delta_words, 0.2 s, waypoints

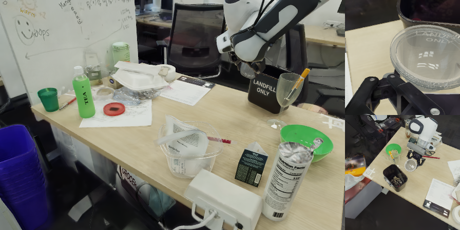R 308 334 862, 39 81 43, 68 7 -73, 75. Camera 522, 1 53 85, 100 -2 0

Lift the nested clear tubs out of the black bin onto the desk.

R left 24 down 24 near 15 tipaway 6 ccw 4 tipright 6 open 1
